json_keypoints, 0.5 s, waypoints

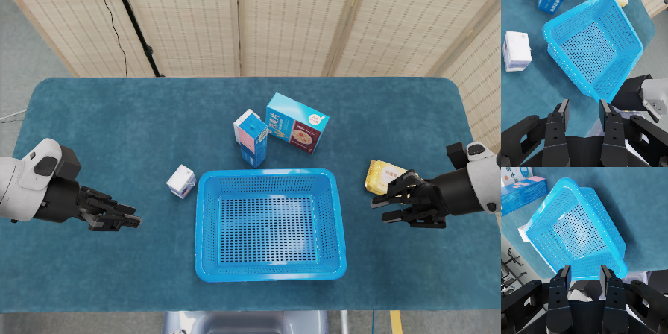R 356 -298 242, -3 68 -74, -55 -63 -55, 36. L 348 210 248, -6 -65 -76, -61 -58 54, 36. Camera 209 -27 830, 38 0 -92, -1 -100 0
{"right": {"points": [360.2, -379.2, 330.0, 371.8, -280.6, 257.0, 340.9, -315.6, 226.3]}, "left": {"points": [354.9, 288.3, 338.7, 331.2, 193.9, 263.1, 365.0, 226.2, 232.7]}}

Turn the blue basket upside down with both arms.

{"right": {"points": [387.5, -418.7, 191.5, 382.0, -297.9, 168.0, 377.8, -320.8, 117.4]}, "left": {"points": [374.0, 278.0, 199.0, 358.7, 158.5, 173.2, 363.2, 181.8, 122.8]}}
